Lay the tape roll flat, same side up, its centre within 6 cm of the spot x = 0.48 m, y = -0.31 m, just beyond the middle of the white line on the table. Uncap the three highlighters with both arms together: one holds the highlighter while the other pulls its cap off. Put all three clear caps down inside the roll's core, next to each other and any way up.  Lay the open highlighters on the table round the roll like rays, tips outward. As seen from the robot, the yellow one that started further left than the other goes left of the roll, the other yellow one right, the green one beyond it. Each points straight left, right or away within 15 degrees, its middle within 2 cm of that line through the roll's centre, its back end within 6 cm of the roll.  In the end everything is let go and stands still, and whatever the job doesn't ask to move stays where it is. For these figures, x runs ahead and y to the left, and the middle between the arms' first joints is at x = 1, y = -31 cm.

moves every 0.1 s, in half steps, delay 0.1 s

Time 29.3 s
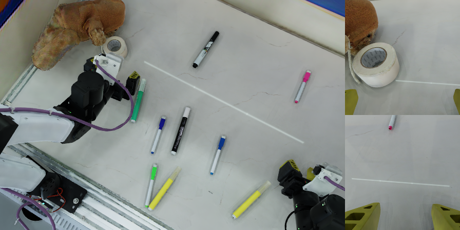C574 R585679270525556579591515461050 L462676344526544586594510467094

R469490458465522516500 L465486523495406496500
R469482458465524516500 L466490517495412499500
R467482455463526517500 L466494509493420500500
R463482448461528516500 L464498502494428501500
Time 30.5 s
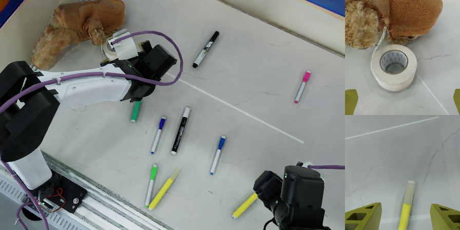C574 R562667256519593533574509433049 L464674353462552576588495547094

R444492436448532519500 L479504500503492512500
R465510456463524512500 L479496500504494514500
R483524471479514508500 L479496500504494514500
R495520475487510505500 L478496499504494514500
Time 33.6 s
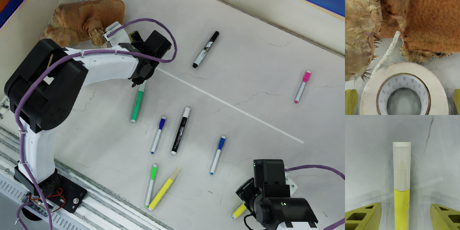C574 R555686248513599505563496422049 L453684364445550567577499564094

R504504514506496499500 L496498500
R502502515506496499500 L497498499
R502502515506496499500 L497498499501500502460
R504502514506498499500 L497498499501500502460
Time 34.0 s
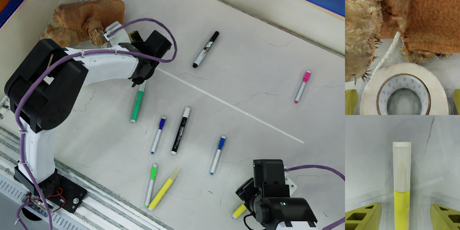C574 R555687248513599505563496423049 L453684364444550567576500564084

R503502512506498499500 L498500501501500502460
R502502508 L498500501500500500460
R502502503 L500500500500500500460
L500500500500500500460
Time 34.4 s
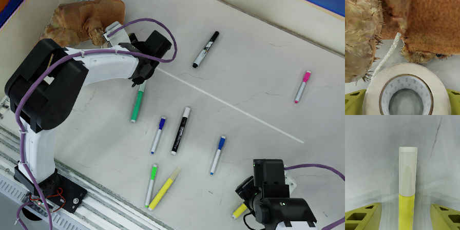C574 R555687250513599508564498423049 L453684364444549567576500565068

R503500501500500500460
R502498499500500500460
R502498499500500500471
R500498500500500500487
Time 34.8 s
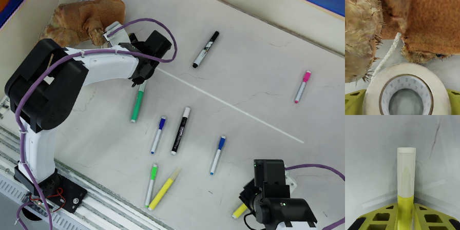C574 R556687250513599508564498423014 L453684364444549567576500565068

R500498500500500500487
R500498500500500500487
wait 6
R499482505507500500490 L499486491
R497466511513500502490 L502472483502498499490
R483430519528492509490 L517458458500496500490
R468396525543486519490 L535444433499498503490
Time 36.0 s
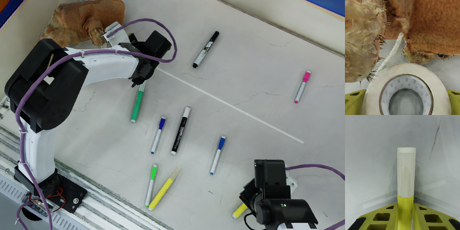C574 R556686250513599511564500423014 L452683363443549566575500566068

R432386514551464544490 L581430420500514500490
R400396498551444567490 L617422415502530496490
R381426475541428578490 L635422430507552492490
R370442465537420583490 L639424449510566489490
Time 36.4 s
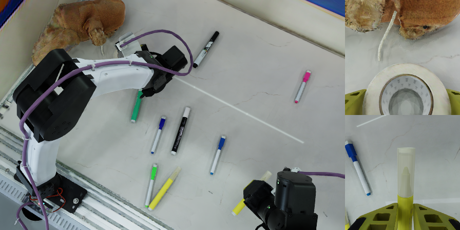C574 R549668253491592538571533438014 L465680353448550569581504558069

R367444462536418585490 L626436459509574488490
R368436461542418587490 L625452464506580490490
R373430461543420586490 L638460459505590488490
R379428459544422588490 L656458453504598486490
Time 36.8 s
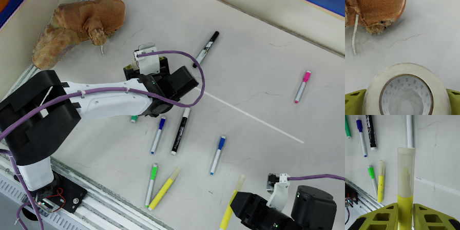C574 R534663248446574540568566469014 L479675345473549583596505528069

R393438463538430582490 L675452439504612484490
R404446463533438576490 L693444429503624482490
R427458471523456559490 L696444416503634482490
R445470477511468542490 L701442404502638480490
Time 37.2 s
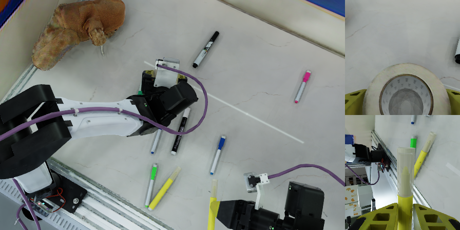C574 R521659245415546526547588497014 L498677337512553584598508481069

R465474483508480530490 L697442394501640478490
R477476488506488522490 L692440385500642477490
R483474491504492519490 L685442388500636477490
R485476490502494515490 L680442395501630474490
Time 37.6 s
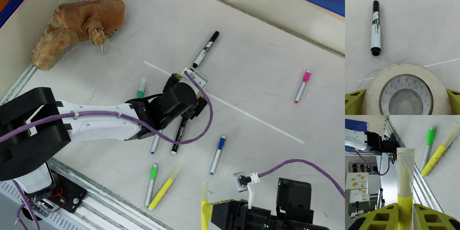C574 R518658243409537519539592505014 L520678326554559560572504430069

R486478492500494516490 L660456418504606472490
R486478492499496514490 L632472437505586469490
R489480493498496513490 L591488461506556471490
R492484493497498511490 L564492479508536470490
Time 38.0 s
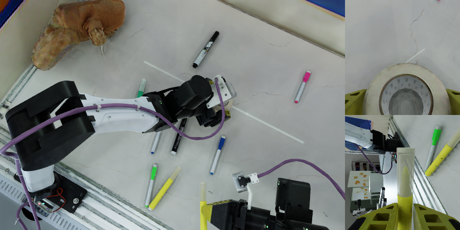C574 R517657243408534518536593507014 L539681317575559530537500407069

R495490496497498506490 L545486483507524473490
R497494499 L534494478504520479490
L525492476502520483490
L522492473499520487490
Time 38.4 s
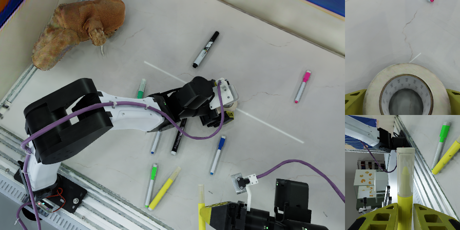C574 R516656242406531517532595505014 L543683318580554528533500406069

R502498503 L519492473498520489490
R503498505 L516490472498520489490
R503498505 L516492472499518491490
L516492472499518491490
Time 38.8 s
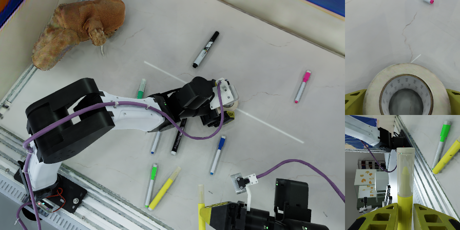C574 R516655242406531517532595505014 L544683318580553527532500405069

L515492475499518491520
L514492476498516492520
L509492481499512494518
L507488489499506494500
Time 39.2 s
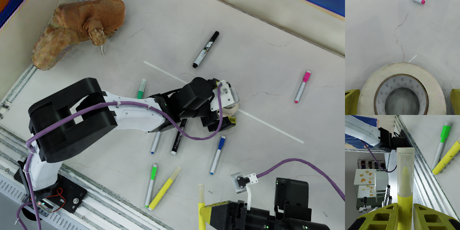C574 R516655242406531516532595506014 L545684316582552522527499404087

L506486494
L503490498
L504470500503500494500
L505452501504500491500
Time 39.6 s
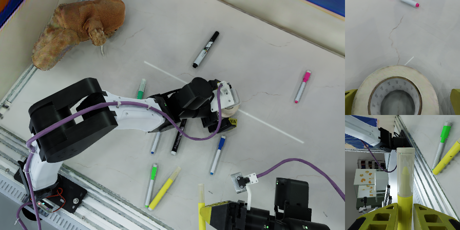C574 R516655242406531516532595506014 L546683315584551520524498403087

L499428494497500490500
L493402483490500492500
L474400460464502502500
L460410440440504516500
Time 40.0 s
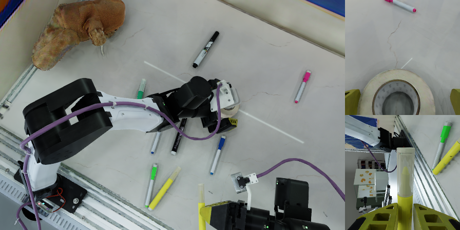C574 R516655242406531517532595506014 L545678313585549518523496403087

L448438426421506528500
L442458420413508537500
L433464421409508542500
L428460417405508544500
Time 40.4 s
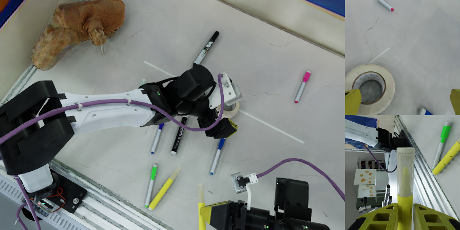C574 R516655242406531517532595506014 L541670303581559497519468407087

L424450410401508544460
L421440405399508545460
L420436403396510544472
L419436401394512548492
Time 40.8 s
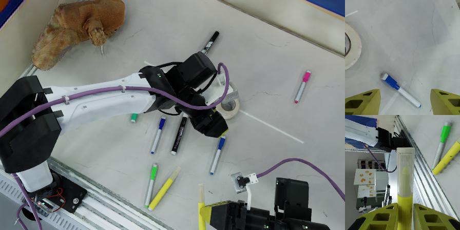C574 R516655242406531517532595506014 L533666293569564466524436427046

L420442403392512549500
L421454405391512552500
L428464408394510553500
L436460415399508550500
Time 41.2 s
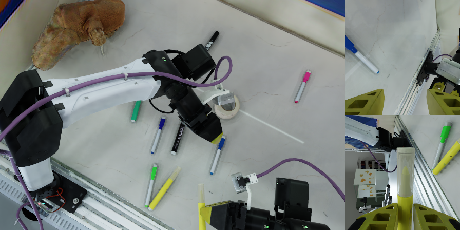C574 R516655242406531517532595506014 L526659281556552435531415458041

L454464413418506538500
L465470409437504530500
L470476420459504524500
L471484427471504522500
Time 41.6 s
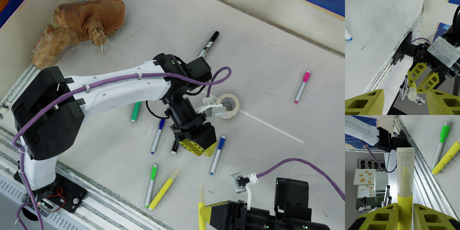C574 R516655242406531517532594506014 L520659270547535419544411486041

L481470456484502512500
L486464476488500507500
L489456485491500505500
L489456485491500505500
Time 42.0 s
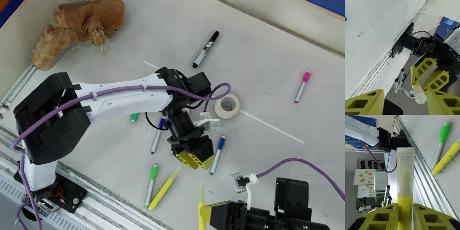C574 R516655242406531517532594506014 L519662264543533416548413491041

L489456485491500505500
L489456485491500505500
L487460486491500505500
L488470488492500507500
